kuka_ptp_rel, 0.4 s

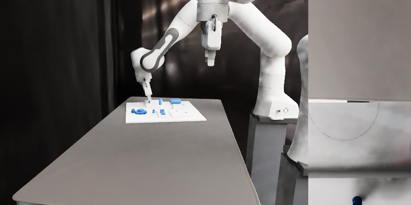R joints -7 45 -5 -94 -3 127 23, 621 -382 49, -24 -5 -97, 24 -97 -1, 11. L joints 1 -38 0 -159 -1 121 45, 331 255 315, 1 -2 -100, 3 -100 2, 78. Camera 381 1052 374, 14 -96 -23, -99 -15 0

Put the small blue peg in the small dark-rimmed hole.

R: PTP_REL {A1 0.78, A2 -5.22, A3 0.12, A4 -5.26, A5 -0.31, A6 -0.06, A7 0.82}
R: GRIP(6.9)
